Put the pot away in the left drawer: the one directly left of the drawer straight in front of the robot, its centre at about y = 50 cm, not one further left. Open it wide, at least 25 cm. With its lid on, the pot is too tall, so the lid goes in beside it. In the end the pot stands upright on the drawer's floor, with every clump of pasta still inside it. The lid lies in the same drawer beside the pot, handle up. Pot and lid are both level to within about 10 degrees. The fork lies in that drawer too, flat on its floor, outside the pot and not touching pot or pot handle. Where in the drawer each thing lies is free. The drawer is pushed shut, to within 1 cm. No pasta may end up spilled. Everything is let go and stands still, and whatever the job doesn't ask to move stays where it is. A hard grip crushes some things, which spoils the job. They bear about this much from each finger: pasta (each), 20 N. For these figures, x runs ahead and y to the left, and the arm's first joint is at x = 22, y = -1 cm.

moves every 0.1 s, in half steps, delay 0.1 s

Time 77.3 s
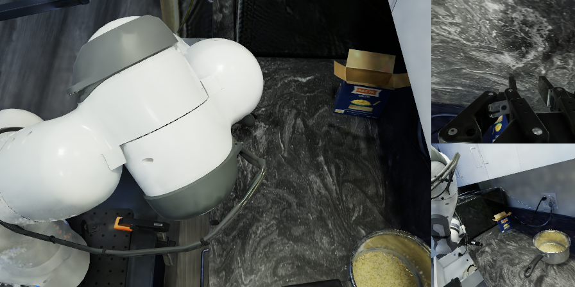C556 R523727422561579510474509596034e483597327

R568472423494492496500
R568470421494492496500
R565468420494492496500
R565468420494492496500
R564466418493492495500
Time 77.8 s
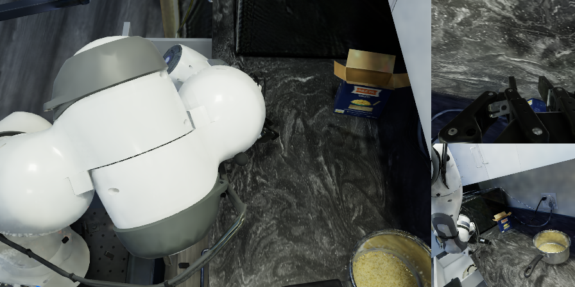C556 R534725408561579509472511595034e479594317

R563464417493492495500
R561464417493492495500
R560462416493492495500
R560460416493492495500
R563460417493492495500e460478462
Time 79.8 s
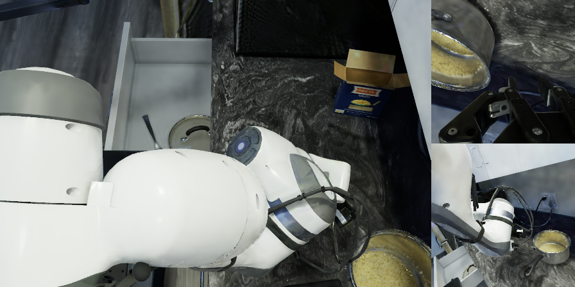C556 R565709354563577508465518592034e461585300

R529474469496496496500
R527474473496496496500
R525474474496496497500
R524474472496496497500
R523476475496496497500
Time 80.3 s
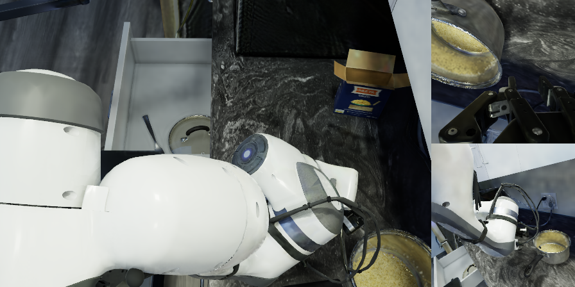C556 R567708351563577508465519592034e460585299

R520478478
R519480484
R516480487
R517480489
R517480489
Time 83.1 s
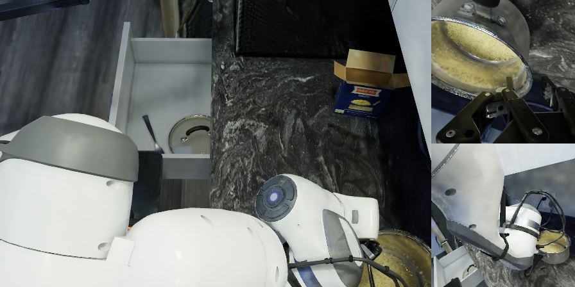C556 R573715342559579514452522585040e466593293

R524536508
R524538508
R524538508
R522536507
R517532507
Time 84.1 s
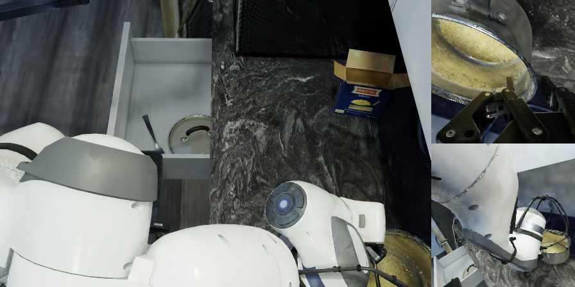C556 R576719343559579515451520585040e469598292

R506516504
R504508500
R503502496
R502498495
R500498496
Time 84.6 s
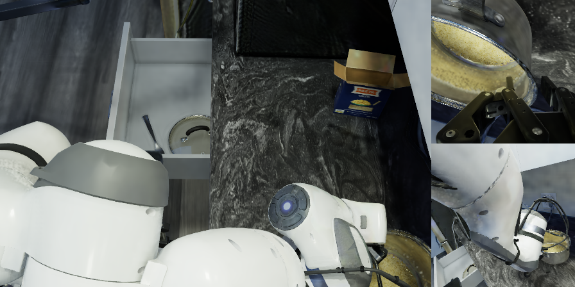C556 R577721343559579516450521584040e471600292

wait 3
R497498499
R497498499
R497498499
R497498499
R497498499498500501460
R497498499498500501460
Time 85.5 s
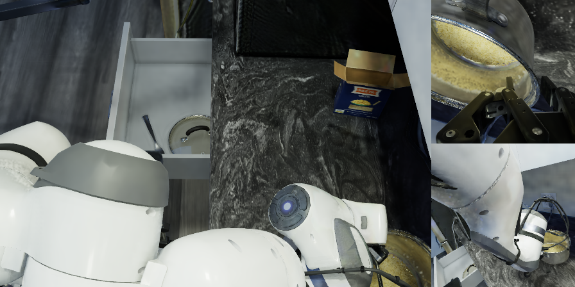C556 R577721343559579515450521584037e471600292

R497498499498500501464
R497498499498500501473
R497498499498500501483
R497496499500500500491
R497496499500500500491
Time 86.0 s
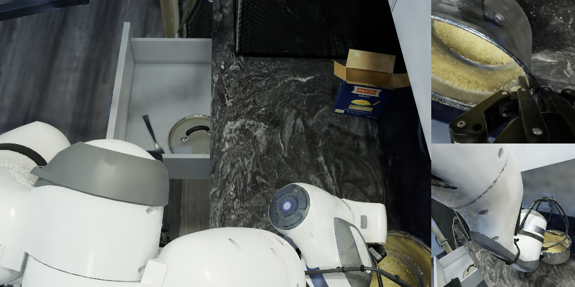C556 R577721343559579515450521584009e471600292

R497496499500500500491
hold
hold
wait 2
R493476513
R484454522
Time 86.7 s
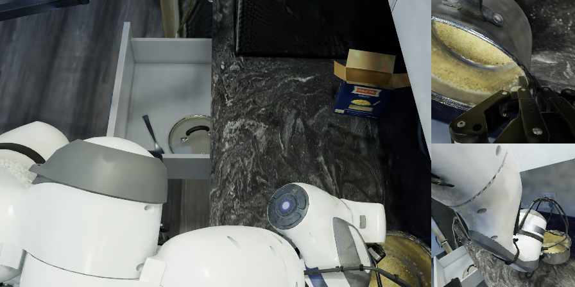C556 R576721343559580515450522584009e470598293

R472432537
R462416548
R458412555499494498491
R456416556498490496491
R450430561498482496491
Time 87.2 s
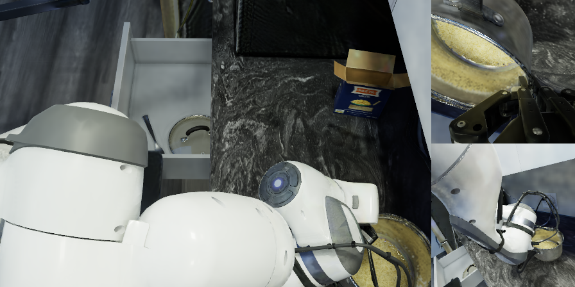C556 R570713351557580516448520583009e467591298

R448442569498476496491
R446452575501472497491
R449458580500468496491
R451464581500464496491
R454466582499462494491
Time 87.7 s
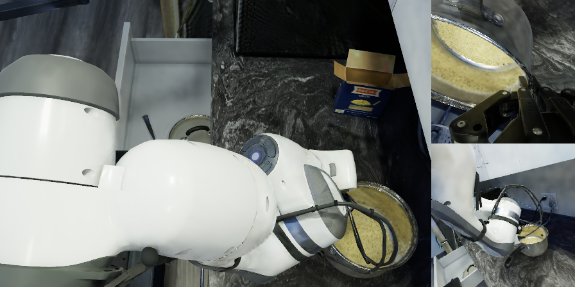C556 R559708365553581525436519575009e463585304

R454470582499460494491
R455470583501458493491
R454472586501458493491
R455472588501458493491
R456474590501458493491
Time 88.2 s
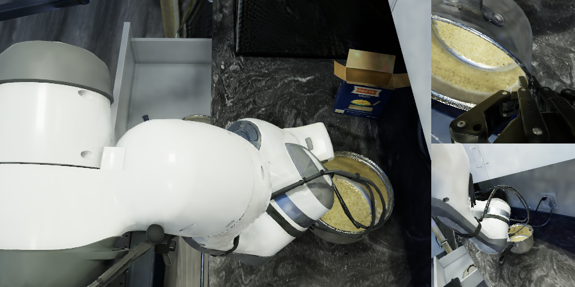C556 R547708379547581535422519559009e463583307

R456476590501458493491
R457476591504458494491
R457478591504458494491
R457478591504458494491
R454480591504458494491
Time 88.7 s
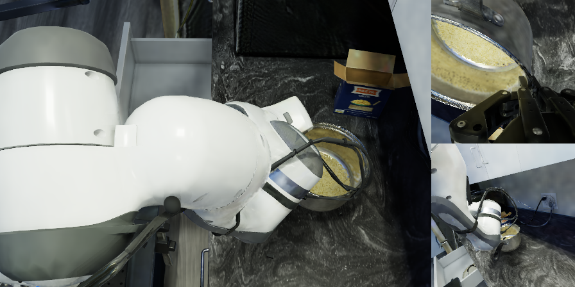C556 R536708394538581543411520541009e465583311

R451482590506458495491e522514512
R449484586506458495491e522516509
R446486583507460496491
R443486583507460496491
R441486583507460496491
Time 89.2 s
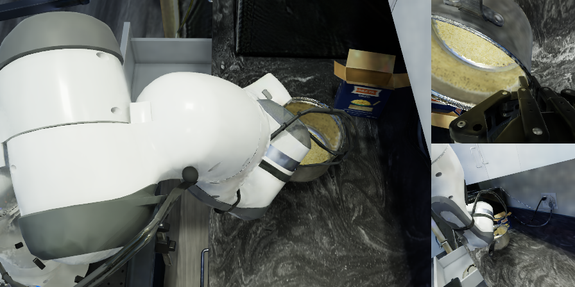C556 R524709407529582550405520522009e468584316

R439484583507462496491
R437482583507462496491
R435482580507462496491
R433482581510462497491
R432482579510462497491
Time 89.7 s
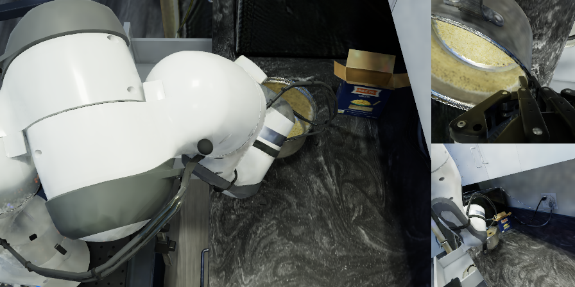C556 R510711419519582554402520504009e470585321

R431482580510464497491
R428482579510464497491
R428482579510464497491
R428482579508464498491
R428482579508464498491
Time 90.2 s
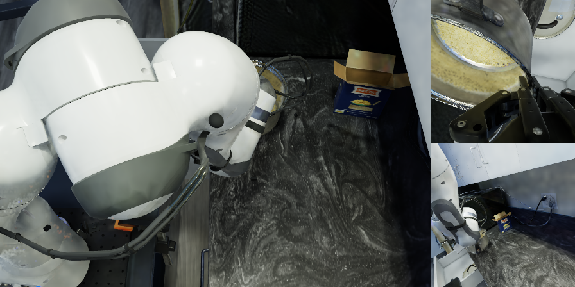C556 R495712430509582557403520486009e472585327

R425482578508464498491
R426482575509464500491
R429484572509466500491
R436484568509468500491
R456482558509472500491
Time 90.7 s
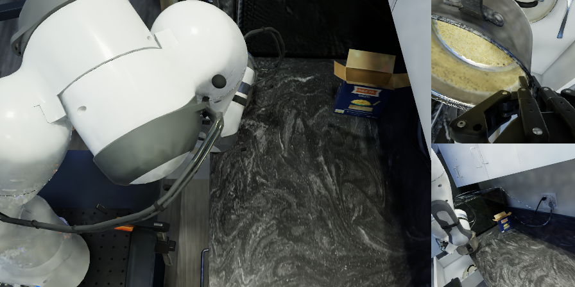C556 R478712440499582557407520470009e473586334

R464482554511476499491
R473480549512478501491e519518515
R479480547510480502491
R482480545510482502491
R485478546510484502491
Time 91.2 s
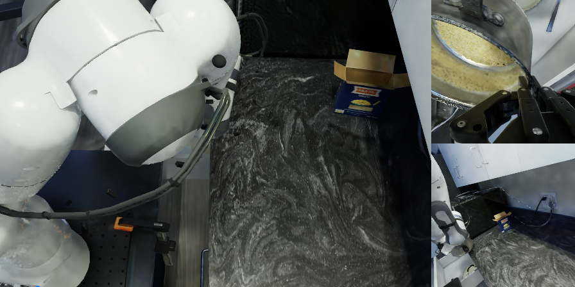C556 R471713444495582557410520462009e473586339

R488478542510486502491
R489478539510486502491
R489480537510486502491
R491480536508486503491
R493480535509488504491
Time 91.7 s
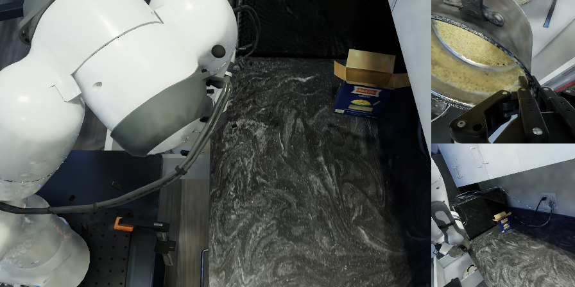C556 R467713447493582557411521458009e473587342

R499478534508490503491e515514504
R502478530510492502491
R505478527510492502491
R502480521508492503491
R504480521508494503491
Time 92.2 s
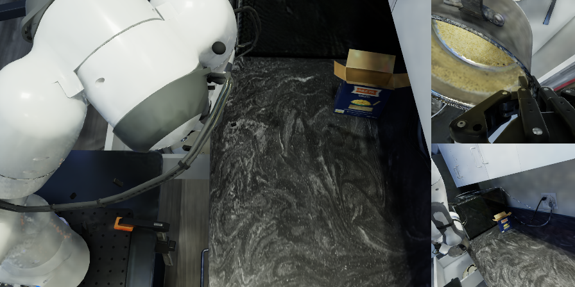C556 R467713448492582557412521457009e474587343

R503480519508494503491
R503482519508494503491
R504484516506496504491
R505488513505498502491
R503492510
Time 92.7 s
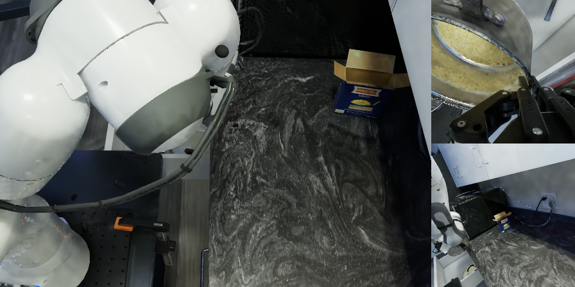C556 R467711450489580559413521455009e475588343

R500496504
hold
hold
hold
hold
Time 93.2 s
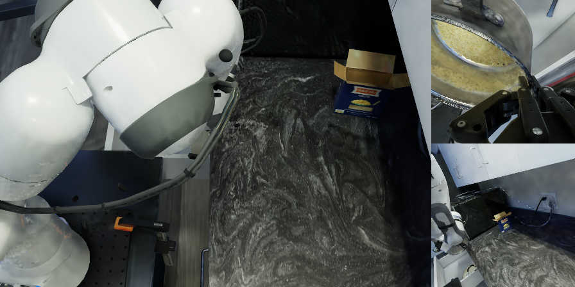C556 R467710451489579560413521455009e476589343

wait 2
R479512508500490500491
R456522520500482500491
R436538533500474500491
R424550545498468501491
R426562553499468503491
R432568557501470502491
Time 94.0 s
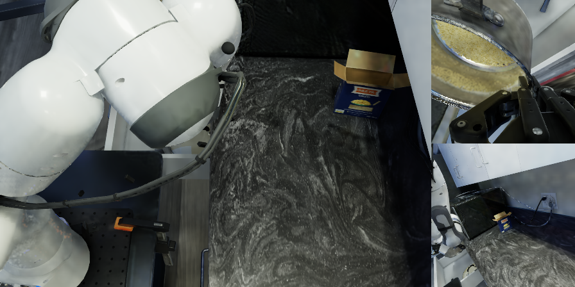C556 R457715455482580558419521445009e478593349

R444576558501474502491
R451582554501478502491
R464592552500482500491
R470598551500486500491
R479606551499492498491
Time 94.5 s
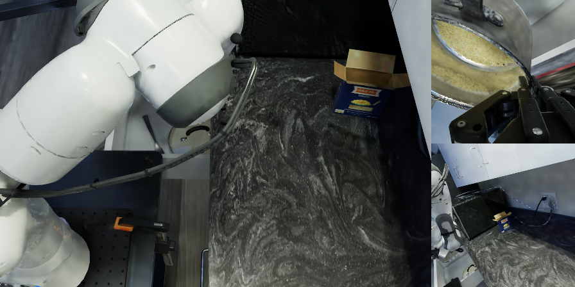C556 R448726465473579556427521435009e482604362

R483612551
R486616547
R486618543
R486622539
R487618531
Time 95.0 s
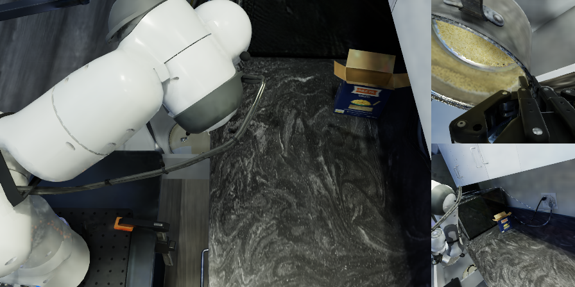C556 R446742474473579556427521435009e486620369

R487598522
R487588513
R488578508498496496491
R488572504497496495491
R488568499496496496491
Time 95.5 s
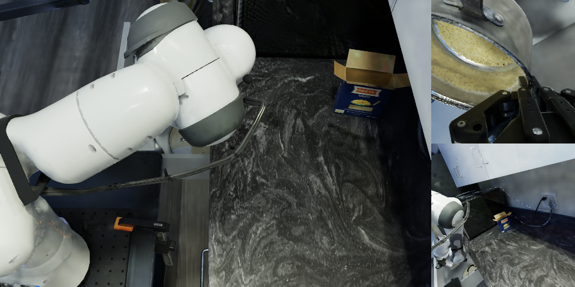C556 R446754478472578557426521436009e488633373

R485560496496496496491
R484554495496494496491
R483550493496494496491
R484550490495494494491
R483548488496494496491
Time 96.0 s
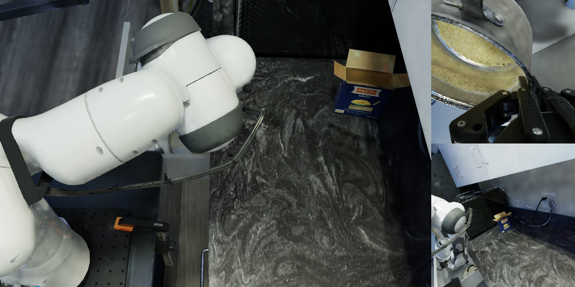C556 R447759479472578557426520436009e488638374

R482548487496494496491e496528511
R482544487496494496491
R482540487496494496491
R481534485496496496491
R483530484494498496491
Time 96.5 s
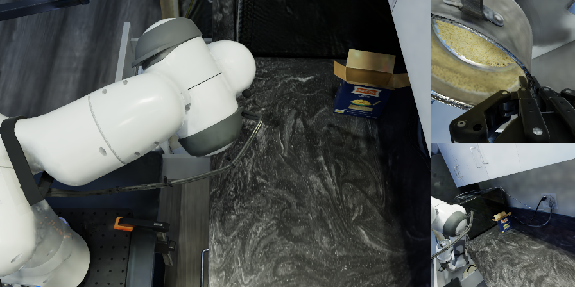C556 R446762479472578557427521435009e488641374

R483528484494498496491
R484526486494498496491
R484524486494498496491
R485518488
R488510490
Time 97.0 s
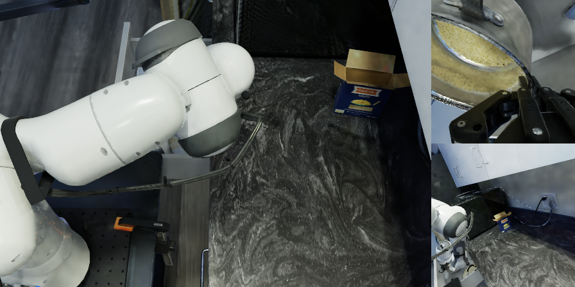C556 R445765478473579555428521434009e488642375

R495502494
R500498496
R502498495
R502498495
R502498495
R502498495
R503498496
R503498496
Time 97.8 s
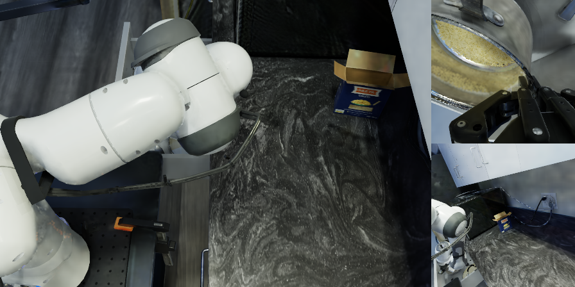C556 R444765477473579554428521433009e488642376

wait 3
R502498504
R502498504
R502498504
R502498504
R500498504501500502521
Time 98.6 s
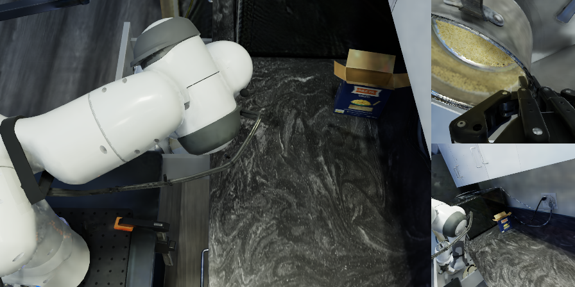C556 R444765477473580554428521434009e488641376

R499498503503500501521
R499498503503500501521
R500504500501500502512
R499512494
R497514490
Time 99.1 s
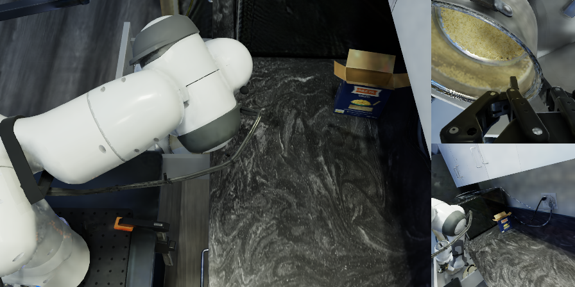C556 R445763478474579555428522434030e488641376

R495514491
R495512491
R496510496
R495506498
R497504499
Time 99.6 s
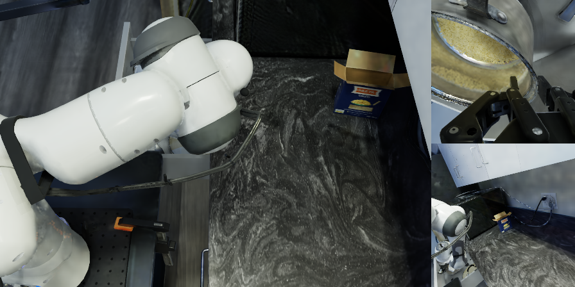C556 R444765477473580554428521434030e488641375

R499500503
R506478490
R515456477
R520434465
R525416452
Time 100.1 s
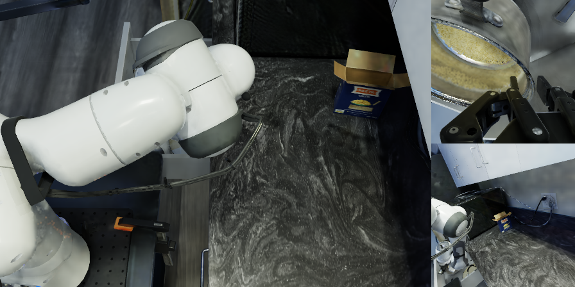C556 R445763475472579555428520434030e489640372

R512406462500510496500
R496402475502518495500
R473406496504528494500
R455414509504534494500
R441428516504542494500
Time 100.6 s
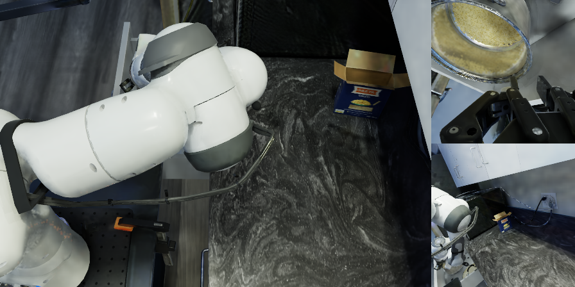C556 R444747474478576561421522443030e493633362

R432438521502548495500
R424464509498552492500
R420484498493552490500
R421510477487550487500
R425526462483548484500e481522556
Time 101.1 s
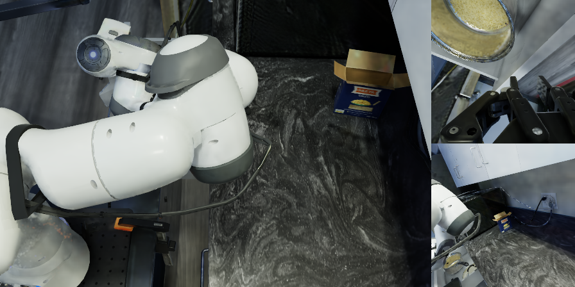C556 R431740477501578563408525469030e494634360

R431542452480544483500e474522572
R434550446477542485500
R443556441474538484500
R449558439474538484500
R459560438474536484500
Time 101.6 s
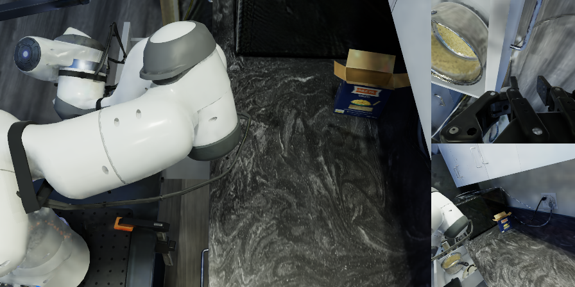C556 R418750468522584550405531490030e489639372

R467560436474536484500
R492550448478528487500
R512540462483520488500e472498539
R530526476488514490500e485486519
R545516482491512491500
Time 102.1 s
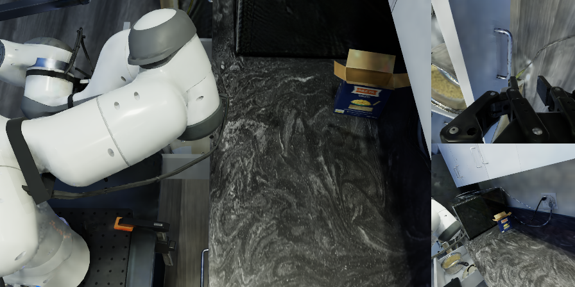C556 R414757461534586537407536502030e484643382

R569508485494514488500
R591502485496518484500
R580500484495516487500
R586498483497516486500
R592496483498518483500
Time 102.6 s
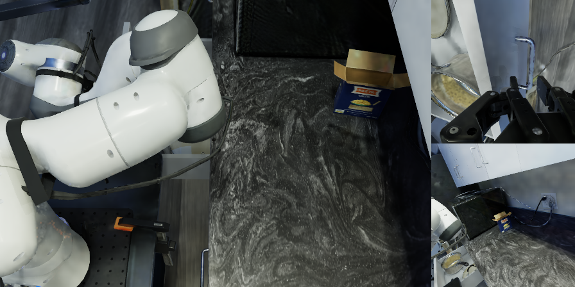C556 R424759461540585534408539510030e485643380

R605496482497520481500
R627496481497524477500
R643496481498526474500
R648494479497526472500
R650494478497526472500
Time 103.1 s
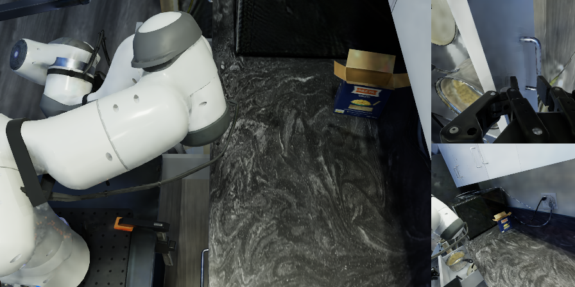C556 R438759461549582530413544521030e486641378

R647492480498526474500
R640492481499524476500
R636490481499524476500
R632490482499524476500
R631490483499524476500
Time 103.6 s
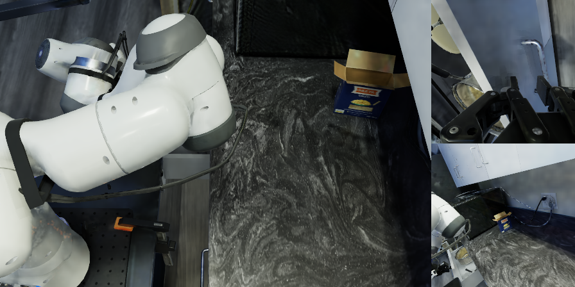C556 R459759460560577523421551534030e488639375

R631490483499524476500
R631488483499524476500
R628488482499522476500
R602488484498516479500
R593488484497514481500
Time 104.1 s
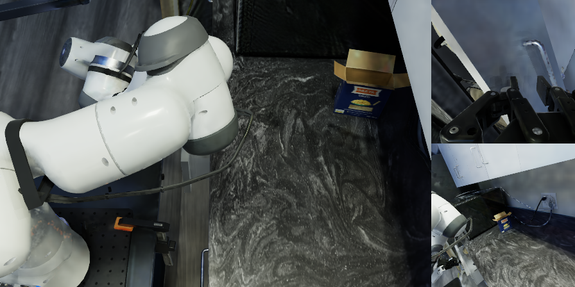C556 R477760460569571516432557545030e489639373

R580488484498514483500
R571488486498512483500
R566488484496512484500
R560488485497510486500
R554488486495508487500
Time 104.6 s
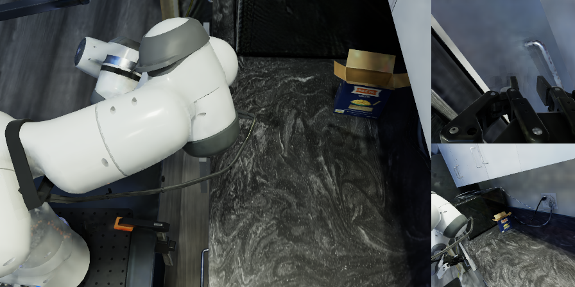C556 R487759459573567511437560550030e489639373

R549488486495508487500
R546488485495506487500
R545490486496506488500
R543490487496506488500
R540490486495506489500
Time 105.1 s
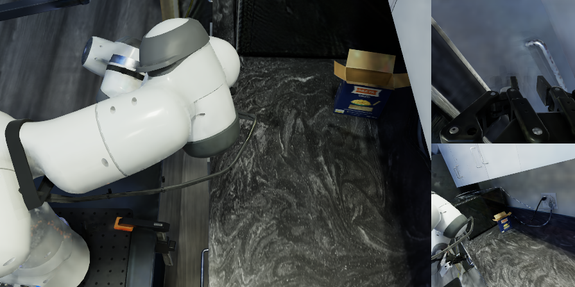C556 R491759459575566510440561553030e489640372

R533490486495504489500
R529490486495504489500
R524490486495502491500
R522490486495502491500
R521492487495502491500
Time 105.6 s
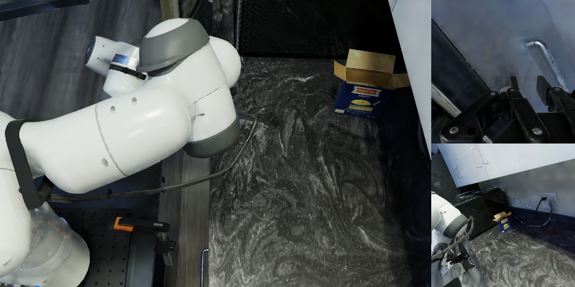C556 R493759459576565509442561553030e489640372

R521492487495502491500
R516492492495500494500
R510494497
R504494500
R504494500
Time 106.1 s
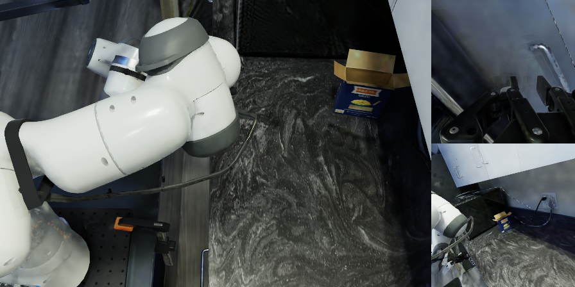C556 R495759457578563507444564553030e489639373

R503494501
R503494501
R503494501
R503496501
R504498500
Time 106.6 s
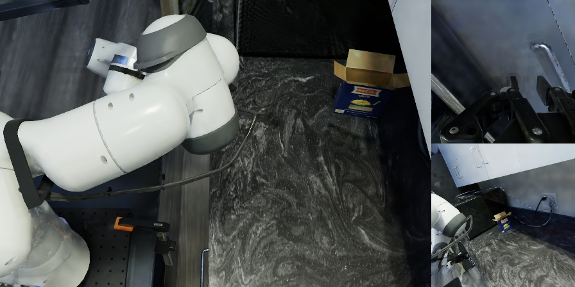C556 R495758457578562507444564552030e489638374

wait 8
R482486500
R462474501
R444456499
R424444500
R417430500
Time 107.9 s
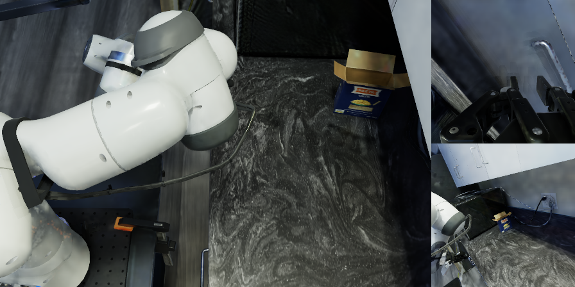C556 R492754458579561506445566552030e488636374

R413428497
R416428493
R421426491
R432428490503500505500
R439430490503500505500
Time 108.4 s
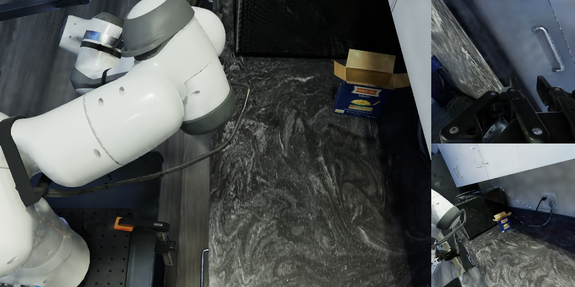C556 R482739459580560506446567552030e486629376

R454454489503500505500
R465478489504500507500
R474496488504500507500
R478506487503500510500
R476508488503500510500
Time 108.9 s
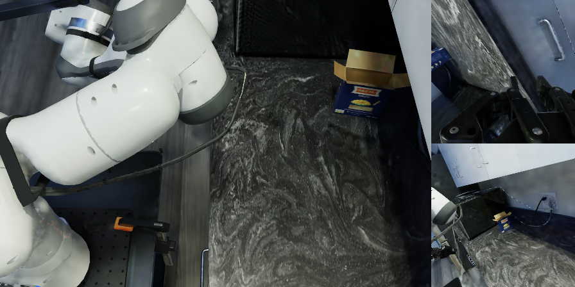C556 R479732459580559506447567551030e484624375

R475508490503500510500
R477508494505500509500
R481508498504500507500
R487510500503502505500
R493510504
